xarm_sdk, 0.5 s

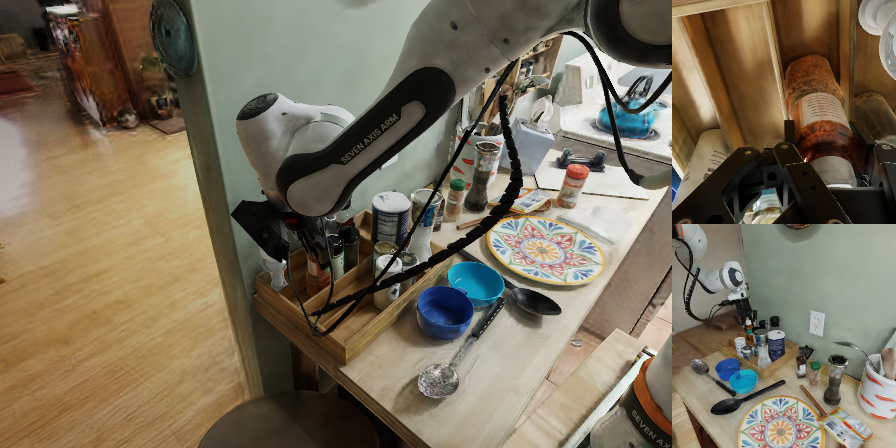R 555 206 108, 0 -26 -97, 100 -1 1, 43. Camera 25 535 634, 67 -47 -58, -58 -81 -1
arm.set_servo_cartesian([554.7, 206.2, 108.4, 179.7, 15.0, 89.5])
arm.set_gripper_position(410)

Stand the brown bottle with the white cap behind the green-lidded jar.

arm.set_servo_cartesian([555.0, 206.2, 173.7, 179.9, 15.1, 89.6])
arm.set_gripper_position(32)
